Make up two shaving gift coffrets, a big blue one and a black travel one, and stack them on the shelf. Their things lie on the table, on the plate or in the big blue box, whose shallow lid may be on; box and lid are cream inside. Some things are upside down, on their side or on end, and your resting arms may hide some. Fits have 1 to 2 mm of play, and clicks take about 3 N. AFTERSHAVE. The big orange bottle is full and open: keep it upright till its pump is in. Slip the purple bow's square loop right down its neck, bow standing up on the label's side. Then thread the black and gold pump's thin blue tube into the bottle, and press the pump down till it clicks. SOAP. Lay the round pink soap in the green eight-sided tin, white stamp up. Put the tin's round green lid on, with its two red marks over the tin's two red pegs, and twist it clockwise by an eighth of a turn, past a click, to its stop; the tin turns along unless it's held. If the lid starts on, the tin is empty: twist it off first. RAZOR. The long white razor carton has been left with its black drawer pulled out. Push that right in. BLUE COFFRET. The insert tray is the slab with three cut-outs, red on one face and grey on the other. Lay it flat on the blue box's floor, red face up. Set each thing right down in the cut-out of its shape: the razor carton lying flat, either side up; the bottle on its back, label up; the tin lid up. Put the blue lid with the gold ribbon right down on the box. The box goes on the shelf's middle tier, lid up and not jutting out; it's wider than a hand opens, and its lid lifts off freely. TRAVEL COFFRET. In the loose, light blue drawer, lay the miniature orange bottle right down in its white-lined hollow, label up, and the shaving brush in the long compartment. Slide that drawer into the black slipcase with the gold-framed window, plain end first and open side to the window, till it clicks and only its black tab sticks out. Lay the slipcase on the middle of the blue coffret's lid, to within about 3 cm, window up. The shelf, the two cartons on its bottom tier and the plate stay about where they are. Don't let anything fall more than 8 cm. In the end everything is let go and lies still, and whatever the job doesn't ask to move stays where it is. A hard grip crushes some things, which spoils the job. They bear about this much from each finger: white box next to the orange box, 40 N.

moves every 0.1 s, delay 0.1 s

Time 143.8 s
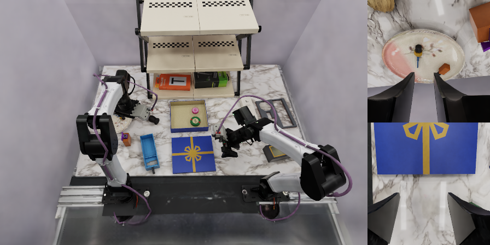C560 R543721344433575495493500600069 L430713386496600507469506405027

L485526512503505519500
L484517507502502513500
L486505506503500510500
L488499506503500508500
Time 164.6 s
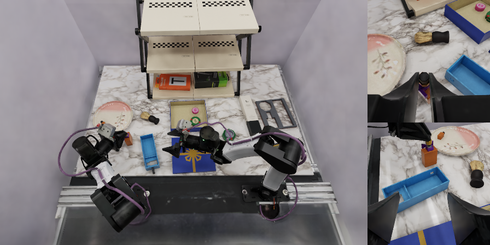C560 R481704346403508523523499597069 L434709360547515587588501452014

L499508499495497498490
L499507499496498498490
L500502500
hold
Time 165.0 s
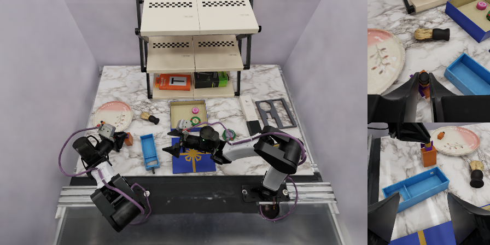C560 R481704346403508523523499597069 L434711360546517587589498454013

hold
R506502512499509499500 L500502500499500499525
R513504525497519498500 L500502500499500500525
R525508540496532497500 L502503498498500499522
R536513550493542495500 L504499498501502500500
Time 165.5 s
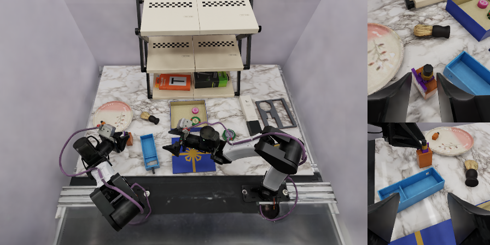C560 R482703349405508531531499595069 L434714359545519587589493455036

R543519554492548494500 L505492494502504500500
R547523556491550494500 L506487490503505500500
R551527558490553493500 L501476489505505502500
R554528560490555493500 L497464490509505505500
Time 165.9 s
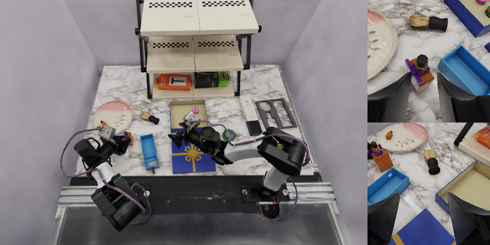C560 R492705363425512565566502575069 L435717356544523587590485458037

R554530562490556493500 L492458495511505507500
R553533562491556492500 L491457498512505508500
R552539558490554491500 L495466500510505507500
R552540555490552491500 L498471502510505506500
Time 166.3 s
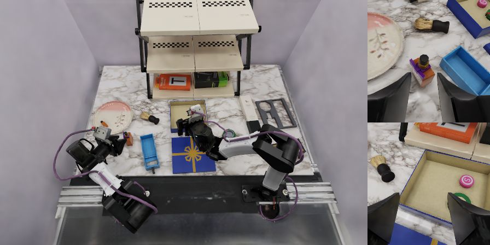C560 R503708379464519591593504536069 L431710354542522588591489460037

R543534547492544492500 L501476503509506506500
R534528539494537494500 L500476504510506506500
R525525530496526495500 L499476505510506506500
R517524524497518496500 L498475506511505507500
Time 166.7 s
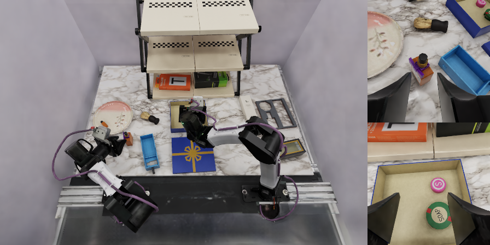C560 R511713394501524597600504498069 L432710353542523588591488459037

R516527518497511495500 L498475506511505506500
R514530515496508494500 L498475506511505506500
R513527511496506493500 L498477506510505506500
R510523509497505494500 L499483505508504505500
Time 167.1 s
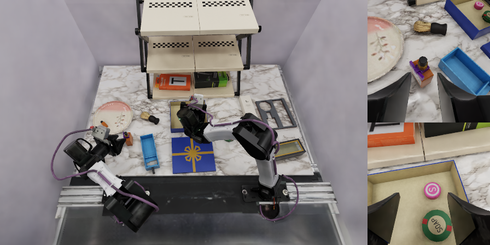C560 R514718399510526596599503489069 L432707354544520588590491457037

R508517506498505495500 L500491503505502504500
R507514505498504496500 L501497501
R507512505499504496500
R507512505499504496500 L501503499
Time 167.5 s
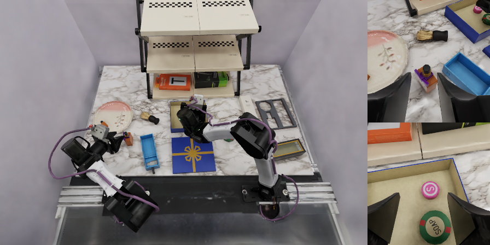C560 R514720399511527596599501489069 L431703355545517588589499455037

R507512505499504496500 L501504499498500498500
R507512505498504496500 L501505499498500498500
R506511505498504496500 L501504499
R505507503499503497500 L502503499
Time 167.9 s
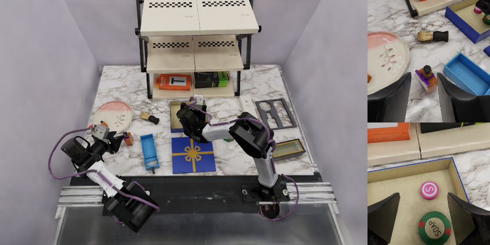C560 R515721400512527596599500487069 L431703355545517588589500455037

R504503500 L501503499
R503502499 L501503499
R501502499 L501503499
R501502499 L501502499
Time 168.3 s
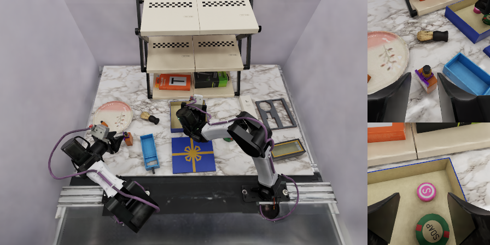C560 R516722401515527595599498485069 L431703355545517588589499455037

R500502499 L500502499
hold
hold
hold
